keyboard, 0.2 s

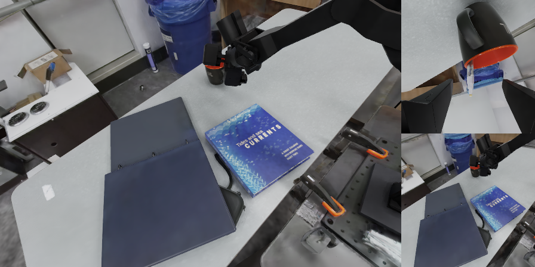R 42 390 606, -19 55 81, -96 -28 -3, 55. Camera 516, -11 80 59, 99 14 0

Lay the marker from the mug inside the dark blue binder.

> f1 w4 l1 z3
